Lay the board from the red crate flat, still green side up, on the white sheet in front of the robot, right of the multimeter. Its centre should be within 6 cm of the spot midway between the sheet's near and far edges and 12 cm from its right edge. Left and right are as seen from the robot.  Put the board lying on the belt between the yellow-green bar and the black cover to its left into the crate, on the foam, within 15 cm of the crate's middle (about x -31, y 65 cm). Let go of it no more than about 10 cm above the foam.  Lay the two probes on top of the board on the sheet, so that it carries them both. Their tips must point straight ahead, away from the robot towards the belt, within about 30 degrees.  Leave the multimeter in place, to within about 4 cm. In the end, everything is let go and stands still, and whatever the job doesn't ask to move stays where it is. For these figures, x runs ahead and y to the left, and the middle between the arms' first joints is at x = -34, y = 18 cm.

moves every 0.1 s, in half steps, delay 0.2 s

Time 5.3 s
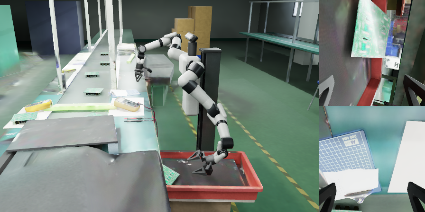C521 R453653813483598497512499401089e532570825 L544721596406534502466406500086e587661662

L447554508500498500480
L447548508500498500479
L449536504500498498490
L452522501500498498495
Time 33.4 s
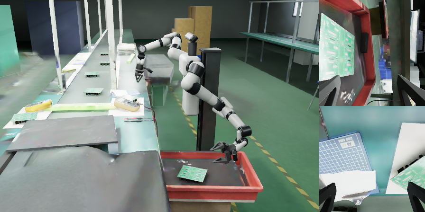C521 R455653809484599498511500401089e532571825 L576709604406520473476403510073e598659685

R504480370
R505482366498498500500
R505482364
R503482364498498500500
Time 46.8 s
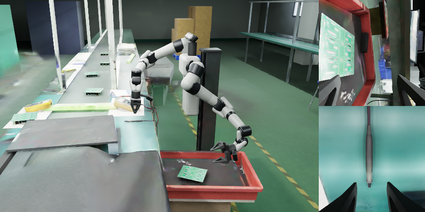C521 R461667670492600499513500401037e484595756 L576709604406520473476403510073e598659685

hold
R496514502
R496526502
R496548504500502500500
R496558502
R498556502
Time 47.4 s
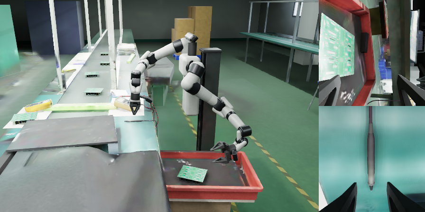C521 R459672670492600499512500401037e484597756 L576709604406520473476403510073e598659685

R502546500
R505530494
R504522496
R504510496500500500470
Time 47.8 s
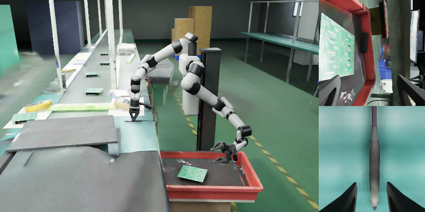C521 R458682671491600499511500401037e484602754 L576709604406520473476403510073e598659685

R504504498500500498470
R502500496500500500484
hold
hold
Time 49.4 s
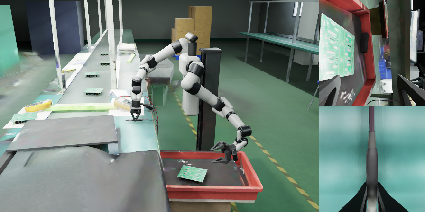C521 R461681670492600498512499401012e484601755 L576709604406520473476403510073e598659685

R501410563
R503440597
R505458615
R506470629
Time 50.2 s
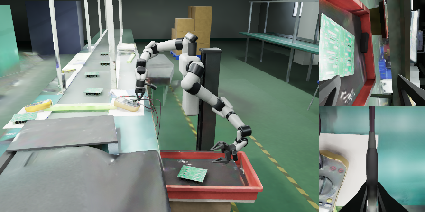C521 R466657703492600499512500401012e492582787 L576709604406520473476403510073e598659685

R474488624e560484575
R459492620e552496562
R453498616
R437508612
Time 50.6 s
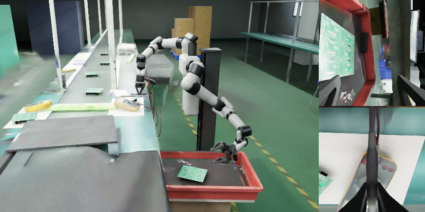C521 R463655728491600499512500401012e503577803 L576709604406520473476403510073e598659685

R424508608
R423510600
R427514595
R439528576
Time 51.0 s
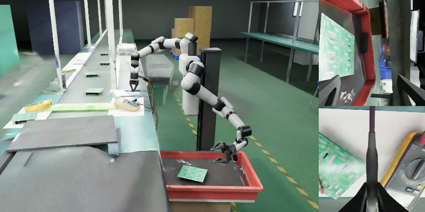C521 R447657753491600499511500401012e507579809 L576709604406520473476403510073e598659685

R453540559
R481558522
R496568504e486554502
R502558498e492546503
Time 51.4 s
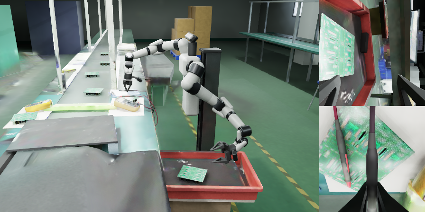C521 R437665767490600500510501401012e504585810 L576709604406520473476403510073e598659685

R504544498
R500526496
R498518496
R498508496
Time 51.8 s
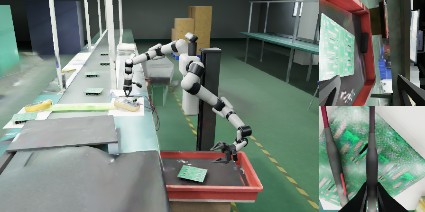C521 R437675767492600499511500401012e503591810 L576709604406520473476403510073e598659685

R496500498
R494496497
R496496498
R496494500
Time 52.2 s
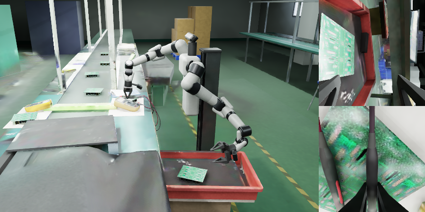C521 R437677766492600499511500401012e502593810 L576709604406520473476403510073e598659685

R496494500
R498496500
hold
hold
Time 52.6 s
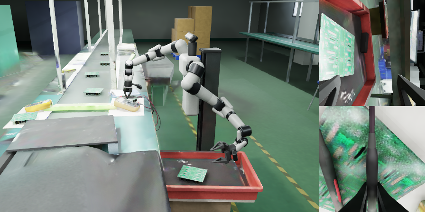C521 R437676766492600499511500401012e502593810 L576709604406520473476403510073e598659685

R498498500500500500514
R498498500500500500511
R500498500500500500514
R502498502500500498507
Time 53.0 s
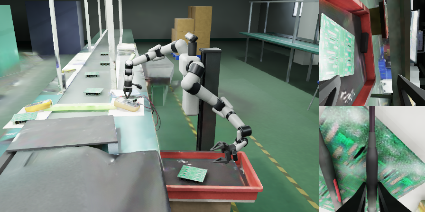C521 R437676766491600499511500401019e502593810 L576709604406520473476403510073e598659685

R502482500
R500466502
R500426502
R502400504
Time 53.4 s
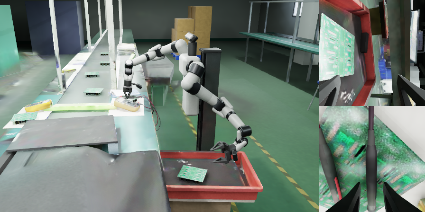C521 R437675766492600498511499401028e503591810 L576709604406520473476403510073e598659685

R513388526502500502515
R528392541502498502515
R536420554504500500520
R535440552504500500514
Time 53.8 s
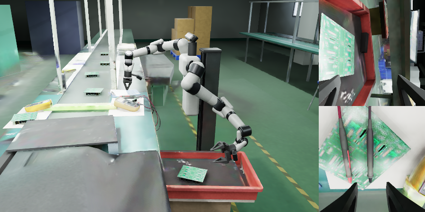C521 R438656767492600497511498401039e506581811 L576709604406520473476403510073e598659685

R530464536502500498512
R521476524500500498506
R513488509
R508496501
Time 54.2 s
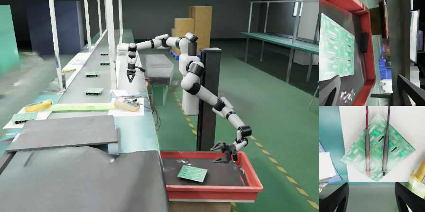C521 R444644777491600499511500401059e515574814 L576709604406520473476403510073e598659685

R506498497
R506498497
R506498499
R506498499
hold
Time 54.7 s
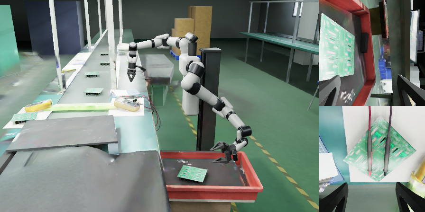C521 R445644777491600499511500401059e516573815 L576709604406520473476403510073e598659685

hold
hold
hold
hold
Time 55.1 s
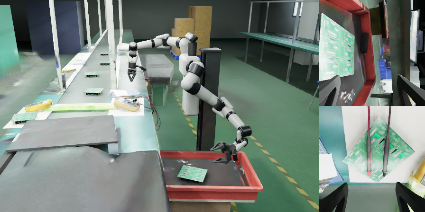C521 R445644777492600498511499401059e516573815 L576709604406520473476403510073e598659685

hold
hold
hold
hold
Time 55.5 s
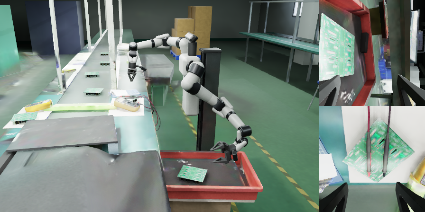C521 R445644777492600498511499401059e516573815 L576709604406520473476403510073e598659685

hold
hold
hold
hold
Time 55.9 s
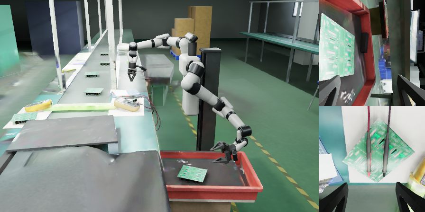C521 R445644777492600498511499401059e516573815 L576709604406520473476403510073e598659685

hold
hold
hold
hold
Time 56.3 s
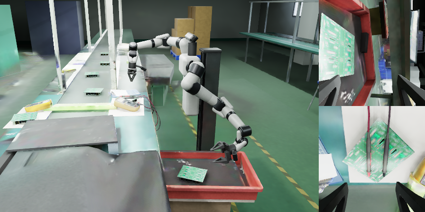C521 R445644777492600498511499401059e516573815 L576709604406520473476403510073e598659685

done
